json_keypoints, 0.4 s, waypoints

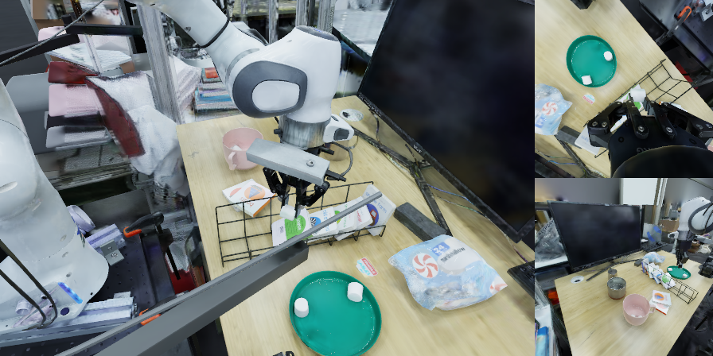R 451 -120 164, -13 -7 -99, -58 81 2, 25. Camera 202 -527 667, 33 68 -66, 90 -43 0
{"arm": {"points": [466.4, -111.8, 282.8, 464.3, -138.7, 163.7, 437.8, -101.8, 164.5]}}

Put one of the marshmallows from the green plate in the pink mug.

{"arm": {"points": [476.0, 58.2, 283.3, 481.8, 34.3, 163.7, 454.8, 71.1, 163.7]}}
